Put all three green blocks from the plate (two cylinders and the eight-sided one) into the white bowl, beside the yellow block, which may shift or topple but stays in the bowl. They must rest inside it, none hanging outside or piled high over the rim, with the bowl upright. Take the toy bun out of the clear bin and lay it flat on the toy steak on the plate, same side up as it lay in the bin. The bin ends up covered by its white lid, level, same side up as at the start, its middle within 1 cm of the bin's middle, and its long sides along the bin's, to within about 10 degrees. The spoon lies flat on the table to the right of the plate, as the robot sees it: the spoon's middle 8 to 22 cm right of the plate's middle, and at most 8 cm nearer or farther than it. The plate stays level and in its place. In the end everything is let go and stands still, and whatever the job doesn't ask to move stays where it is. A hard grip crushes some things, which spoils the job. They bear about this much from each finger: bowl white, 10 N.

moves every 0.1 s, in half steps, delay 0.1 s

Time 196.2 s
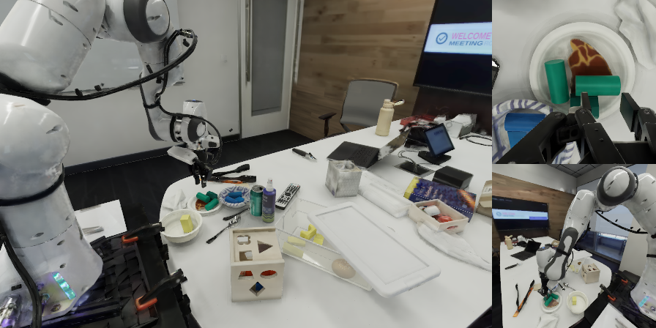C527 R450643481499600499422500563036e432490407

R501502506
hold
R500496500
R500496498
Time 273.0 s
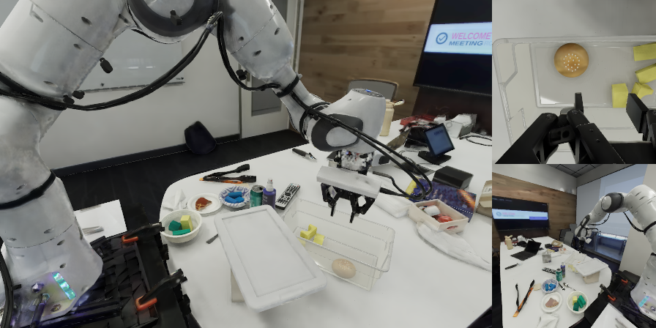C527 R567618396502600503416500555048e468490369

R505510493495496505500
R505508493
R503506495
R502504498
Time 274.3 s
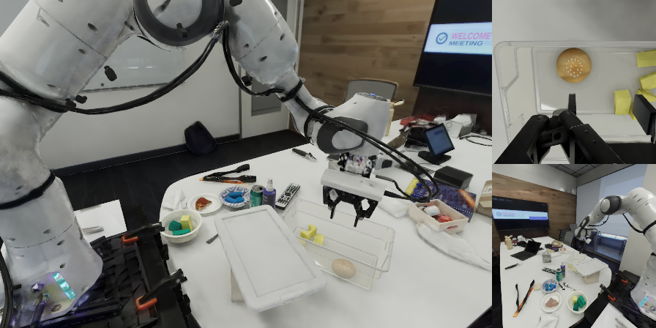C527 R568621394499600500415499553064e471494369

R539580492500500498519
R538588496501498496510
R536592500
R533598503501498494500
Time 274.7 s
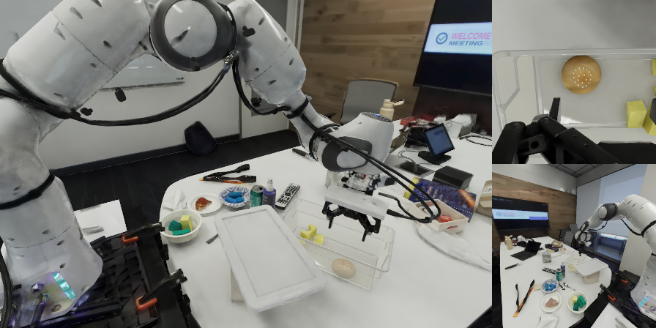C527 R571633392497600500416498554088e475502369

R529576504501498494500
R527578504501496494500
R523582506503498493500
R521586507503498493500
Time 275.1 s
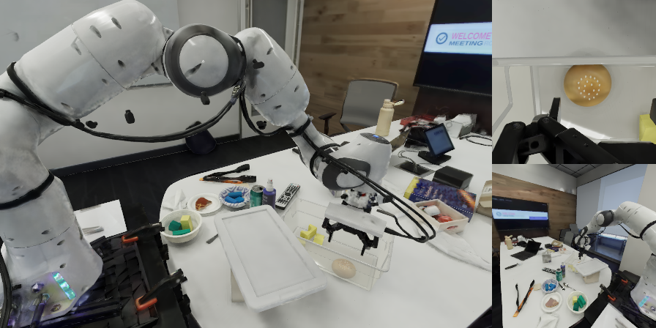C527 R572645392497600499416498554088e478512369

R521572505503498493500
R521566505501498494500
R521556507501498494500
R519550507503498493500
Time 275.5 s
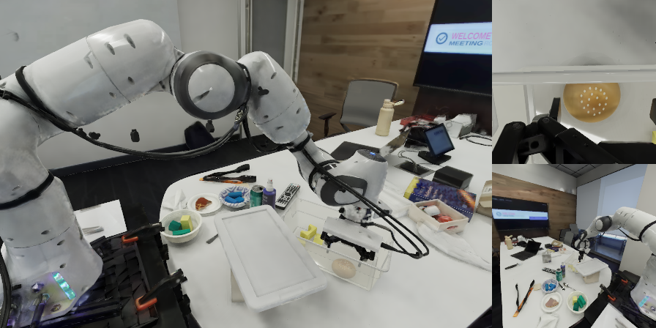C527 R572656392497600499416498554088e480521369

R519544507503498493500
R517538505503498493500
R517526505503498493500
R517522505503498491500
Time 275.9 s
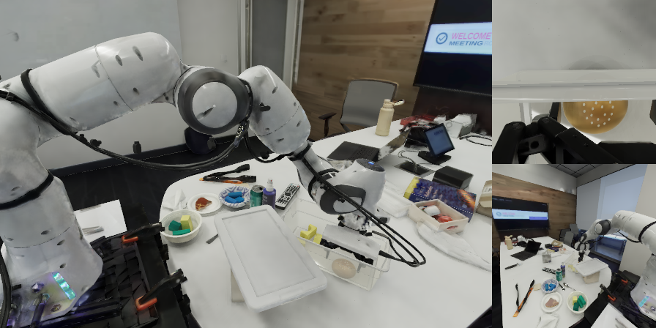C527 R573661392496600499416497554088e481526369

R517520507501498492500
R515522506501498494500
R513524506501498494500
R513526506501498494500
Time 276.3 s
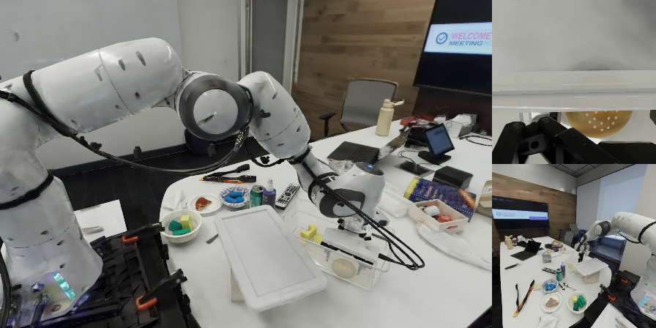C527 R573664392497600500416498554088e481529369

R513520504501498494500
R513514504501498494500
R513508504501498494500
R513504504501498494500
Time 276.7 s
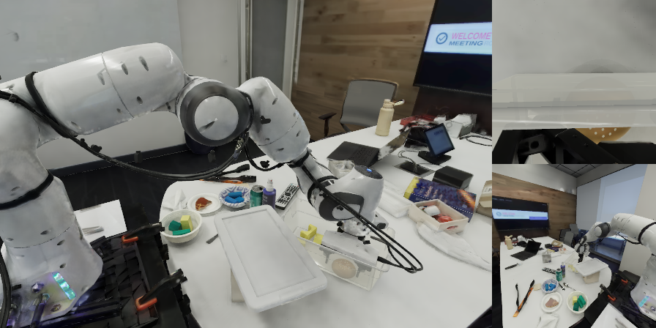C527 R573666392497600500416498554088e481531369

R513504504501498494500
R509504503
R506504501
R502504502
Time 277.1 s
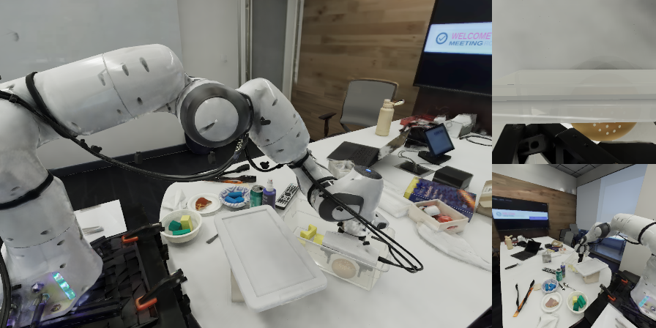C527 R574666392499600500416499554088e481532369

hold
hold
hold
hold
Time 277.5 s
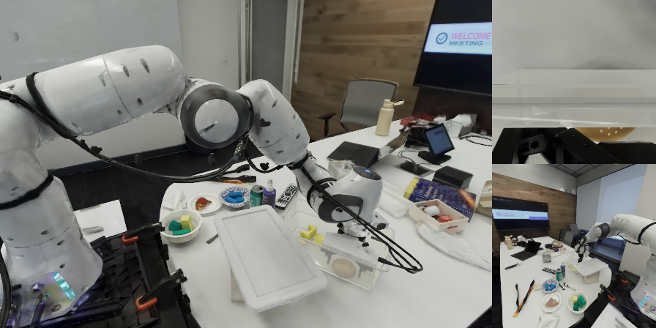C527 R575667392500600500415500553088e481532369

R498498502500500500460
R498500500500500500460
R498500500500500500460
R498500500500500500460
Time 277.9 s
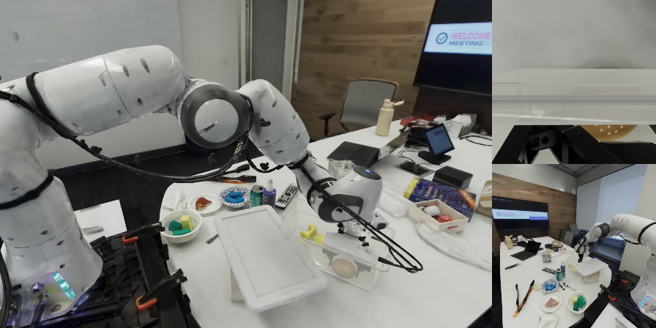C527 R575667392500600500415500553074e481532369

R498500500500500500460
R498500500500500500460
R498500500500500500460
hold
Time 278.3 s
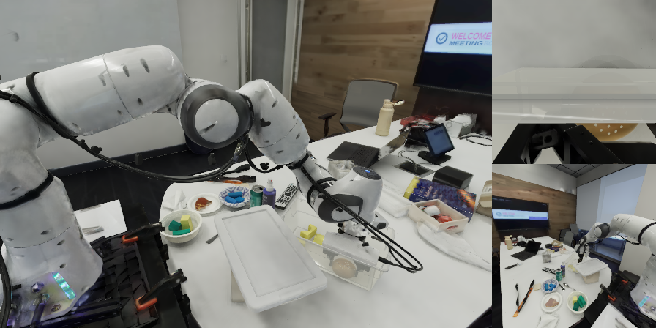C527 R575667393500600500415500553072e481532369

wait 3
R500478500
R500458500
R500422502
R498388502
R492354503
R486332500499502506490
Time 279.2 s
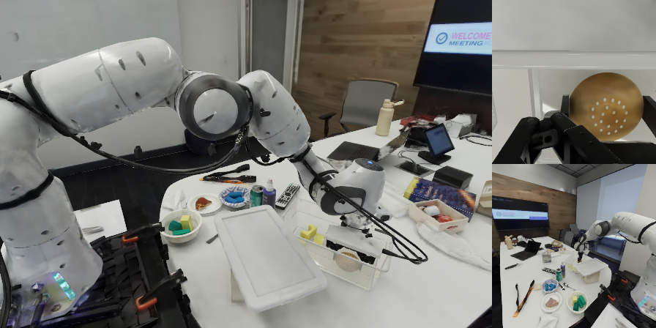C527 R578659394503600501415502553072e481527369

R471322498497502509490
R461320498495502509490
R425344510495502509490
R390368521495502509490
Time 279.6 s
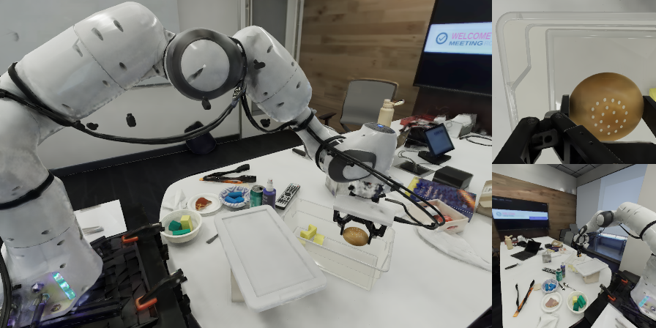C527 R580635397504600503415502553072e478510370

R370414525495504509490
R364448524493506507490
R371472518495508505490
R400482506494508503490
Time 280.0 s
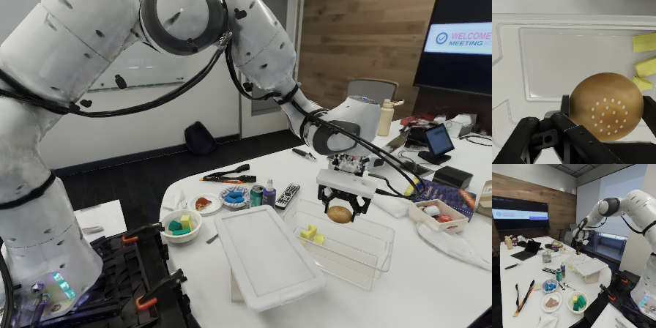C527 R566623404500600503415499552072e470494372

R406484505494512501490
R408482508496516501490
R403480515496518501490
R417478513496516501490
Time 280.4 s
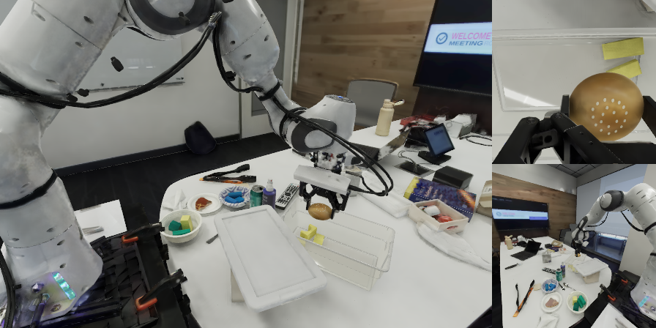C527 R553624408499600502417499556072e465488374

R415476515496518499490
R414476518498520498490
R404478521498522498490
R419480515498520500490
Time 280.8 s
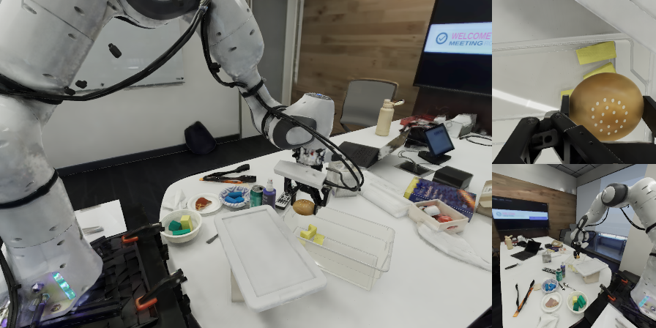C527 R542624413500600501421499562072e459483376

R417480515498520500490
R416478517498524500490
R408480523500526500490
R422480518500522500490
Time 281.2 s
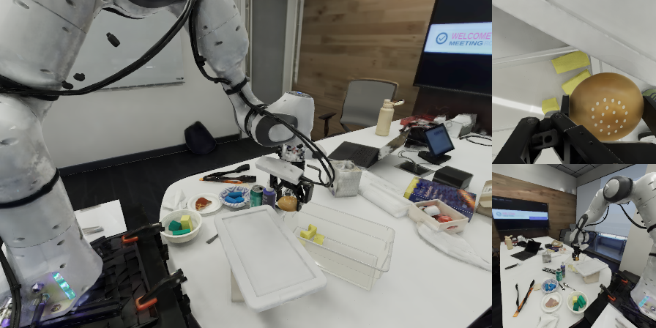C527 R531624418500600500427499568072e454479378

R418480521500522500490
R417482523500526500490
R409482527500528498490
R424482520500524498490
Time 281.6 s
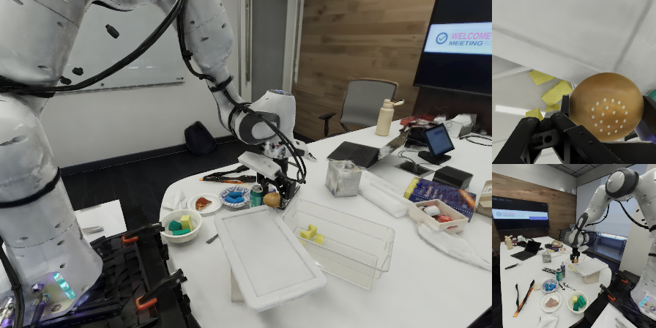C527 R520624423500600500434499575072e449475381

R423484524500524500490
R421486527500526500490
R416488534500528500490
R431488525500524500490
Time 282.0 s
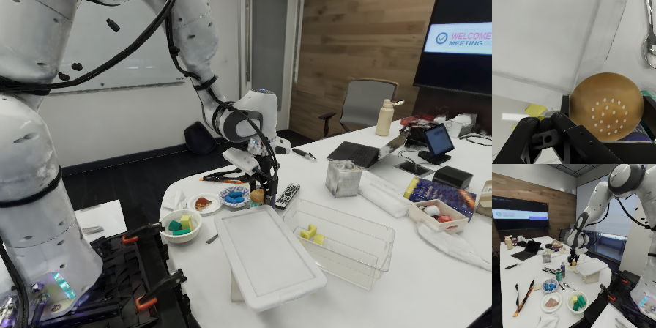C527 R508624429500600500442500581072e443473383

R430490529500524500490
R428492534500528500490
R423494539500530500490
R434492533500524500490
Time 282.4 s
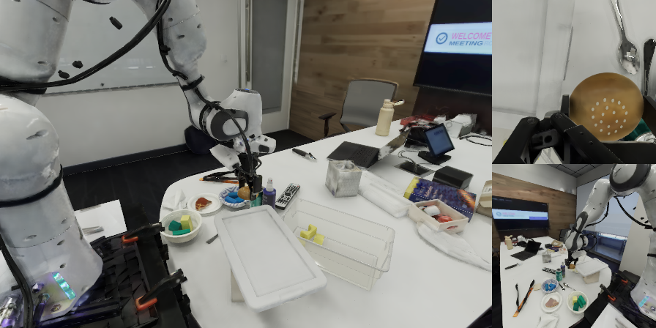C527 R498625435500600500451500587072e439472386

R435496535500524500490
R435498537500526500490
R430500544500528500490
R443500535498524500490
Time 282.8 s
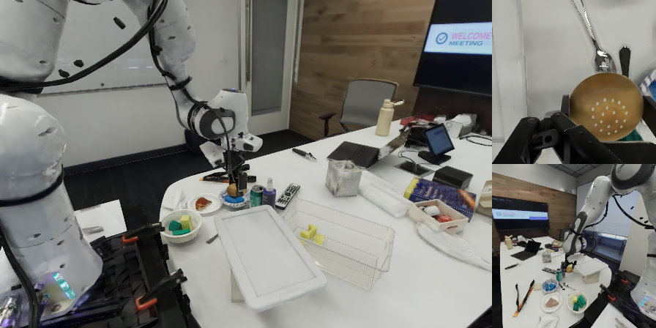C527 R488626442500600501461499592072e434472389

R441506540498524500490
R442512544498526500490
R437518550498528500490
R452516542498522500490
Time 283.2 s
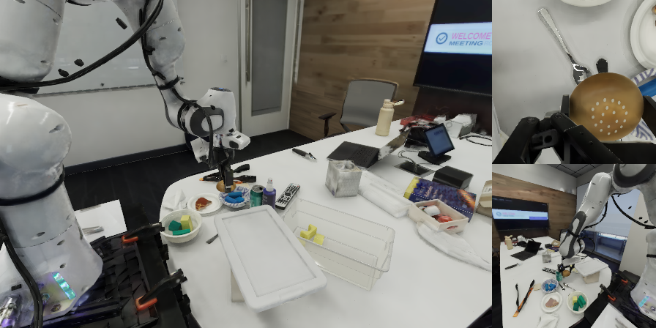C527 R478627449500600501471499596072e429473392

R453518550498522498490
R454520554500524498490
R447522563500526498490
R456520554498522500490
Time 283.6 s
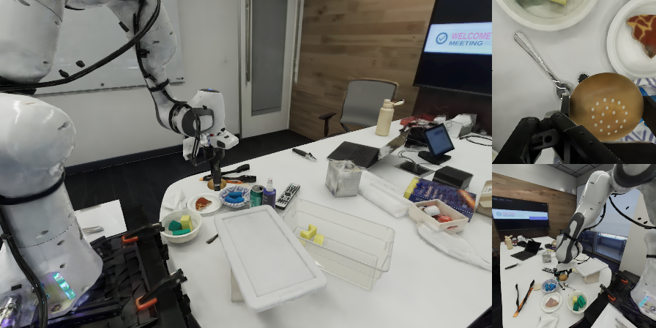C527 R469629457500600501480499598072e425475396

R454524556498520500490
R453526558498522500490
R447530563498522500490
R456526552498518500490
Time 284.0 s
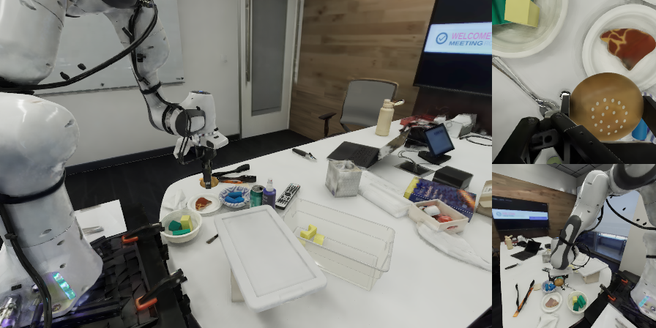C527 R461632465500600501489499599072e421478401

R457538549498518500490
R461552547496518501490
R459564551498520500490
R468556543498516500490
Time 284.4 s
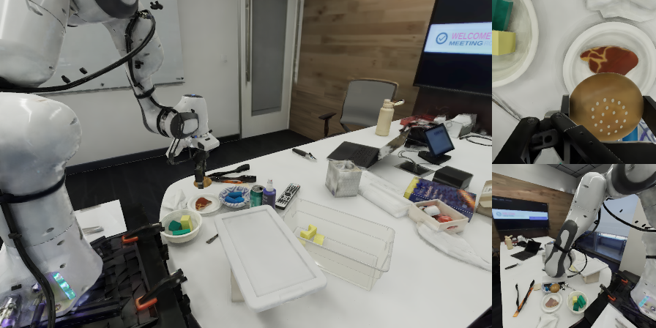C527 R453637471500600501496499600072e417482406

R475570536498512500490
R482578529498508500490
R488584524500506500490
R491572522
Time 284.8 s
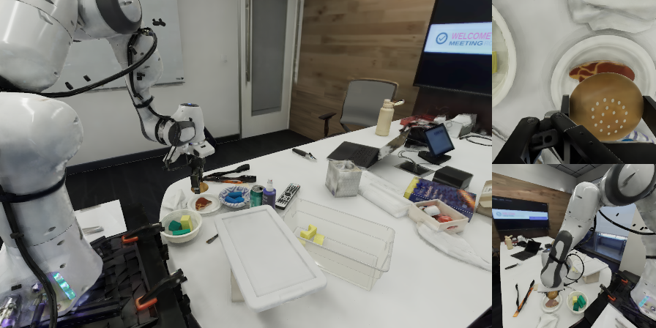C527 R450646475501600500499500600072e415490412

R493564519500506502490
R495554517500506502490
R497546517501506504490
R496540515501506504490
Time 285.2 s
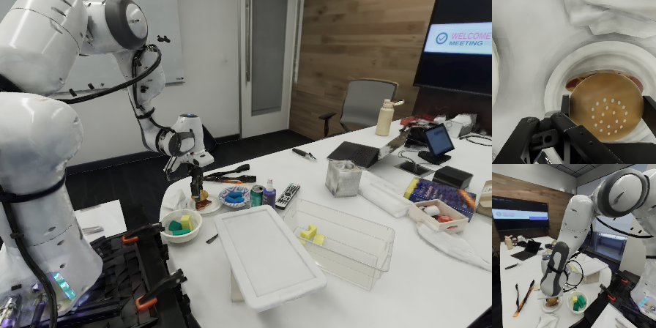C527 R449655476502600499499501600072e416497416

R496534515501506504490
R496526513501506504490
R496524513503506504490
R496522513503506504490
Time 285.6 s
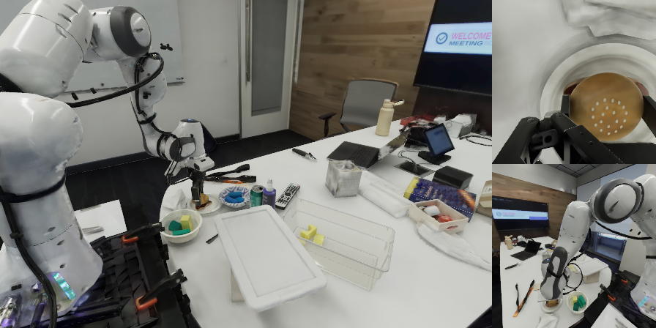C527 R449660476502600499499501600072e416501418

R496524511501506504490
R496522511501506504490
R496518511501506504490
R494512511501506504490
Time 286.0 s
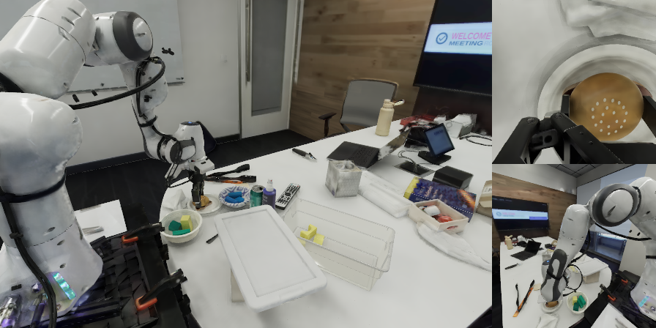C527 R449663476502600499499501600072e417503418

R494508511501506504490
R494504511501506504490
R493504509501506504490
R493504509501506504490
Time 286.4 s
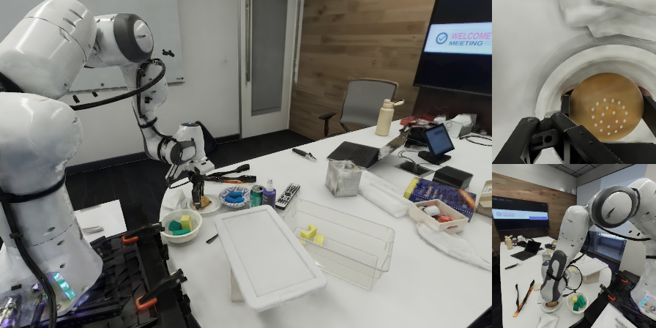C527 R449663476502600499500501600072e417504419

R495504507501504504490
R497504505
R498502500
hold
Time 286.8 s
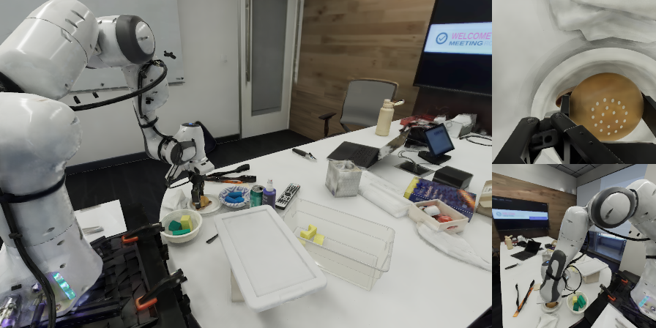C527 R449664478501600500501500600072e418504419

hold
hold
hold
R500498498498500500516
R500498498498500500516
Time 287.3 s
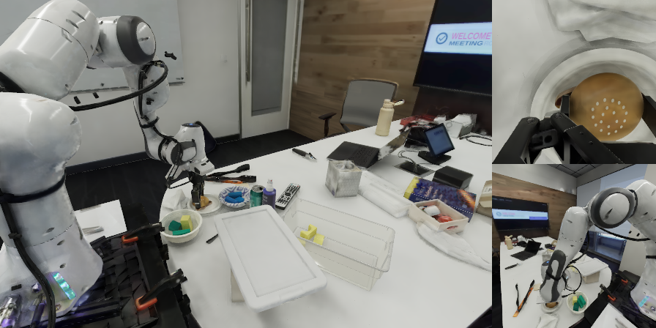C527 R449664478501600500502500600072e418505419

R500498498500500500516
R502498498500500500510
hold
hold
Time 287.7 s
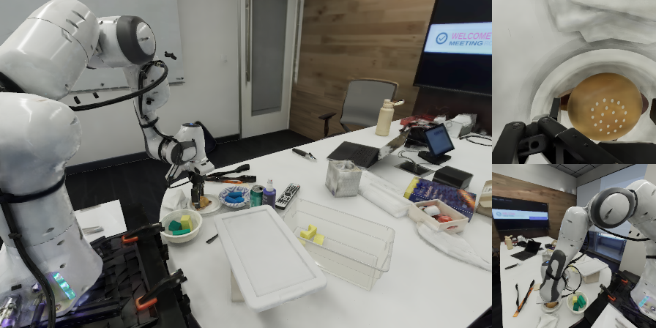C527 R448664478500600500502500600088e418504419

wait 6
R500478498
R500460498
R500424498
R497394494
R496362490
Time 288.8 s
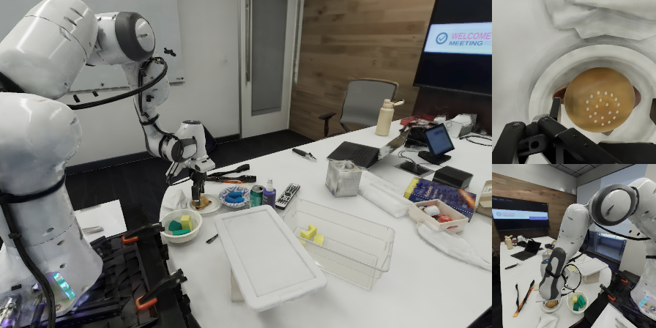C527 R449660479500600501502499600088e418501417

R494342485
R491332481496504499500
R490330475496512499500
R497338458496524499500
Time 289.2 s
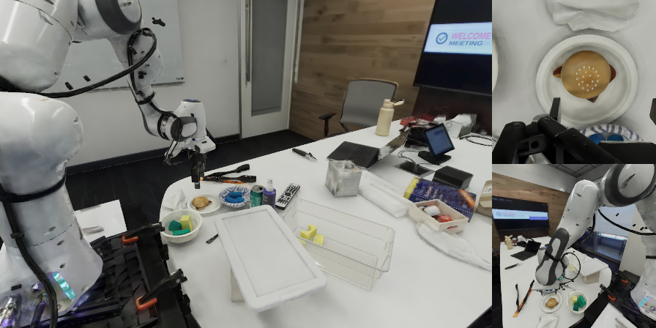C527 R450639481500600501504499600088e414487410

R505346441498532498500
R513380419498534498500
R519412404498532498500
R522438397498532498500
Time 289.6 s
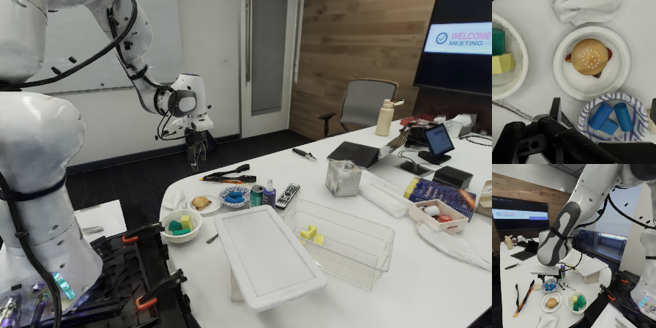C527 R453618475499600501519499598088e411473398

R512462421498522498500
R512476423498522498500
R516484423499526496500
R525486413499530496500
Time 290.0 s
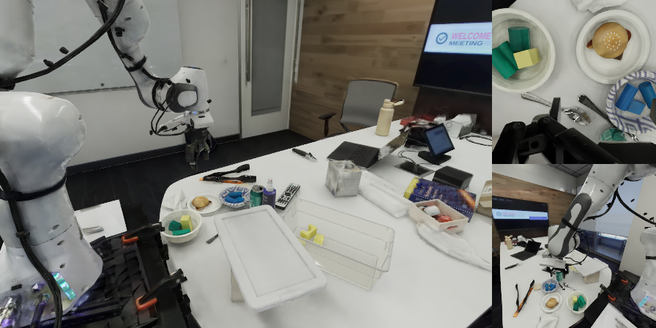C527 R456613463499600500533501594088e412466390

R532486408501532496500
R534484408501532496500
R531484412503532495500
R531484414503532495500
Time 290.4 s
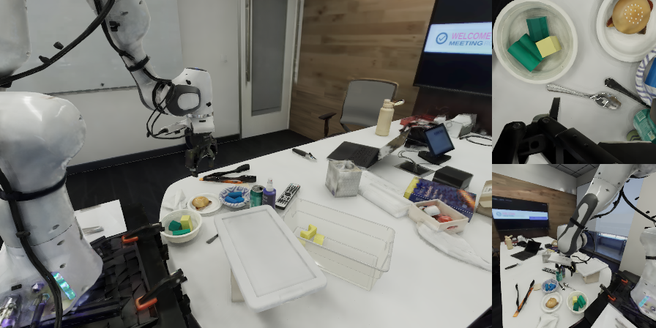C527 R462613449498600498549503587088e413463385

R531486414505534493500
R532486418505532493500
R533486416503532495500
R533484416503532495500
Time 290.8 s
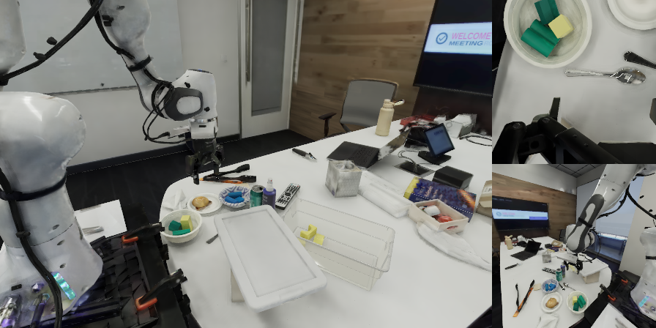C527 R467613436499600498563503577088e414460379

R536484417505534495500
R537484415505532495500
R535486415505532495500
R535486415505532495500
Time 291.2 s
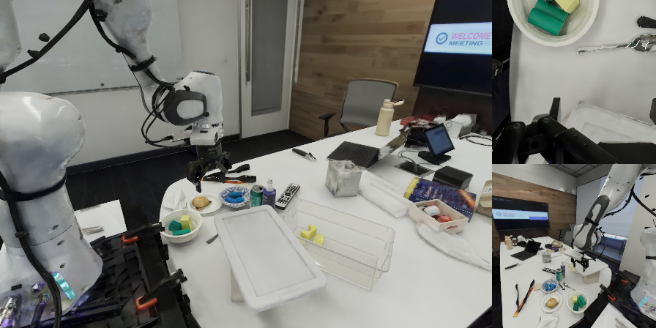C527 R473612422499600497576503565088e417458373

R525486441505522495500
R525486443505520495500
R529486439505522495500
R533488430505524495500
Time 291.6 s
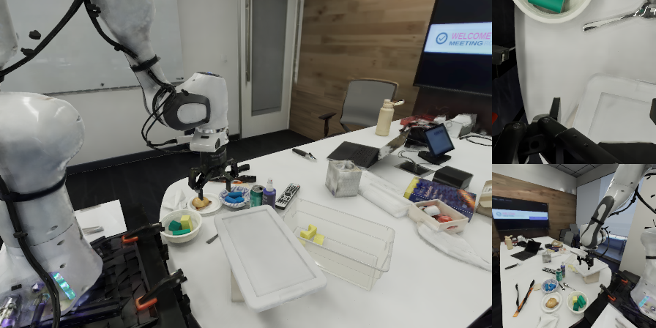C527 R477611411499600497584503554088e419456367

R528488445505520495500
R525488452507516495500
R522488460507514495500
R520490462505512495500
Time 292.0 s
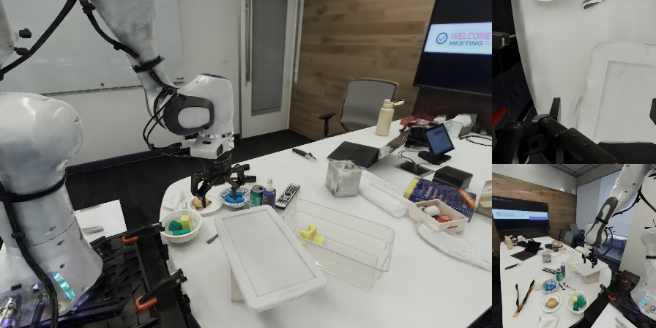C527 R481611400498600497589503545088e420455362

R521490466505510495500
R518490475505508495500
R517490481505506495500
R514492486505504495500
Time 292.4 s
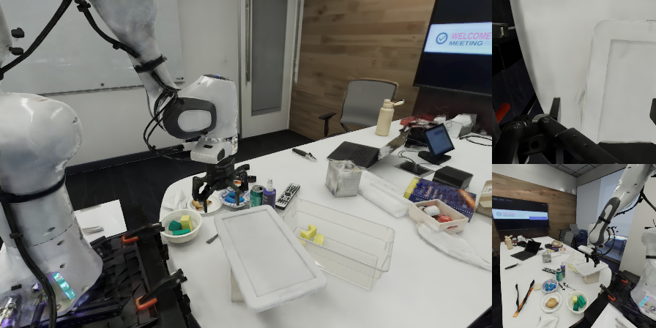C527 R483611394498600497592503540088e421455359

R514492486505504495500
R514492486505504495500
R516492485505502493500
R516492487503502493500
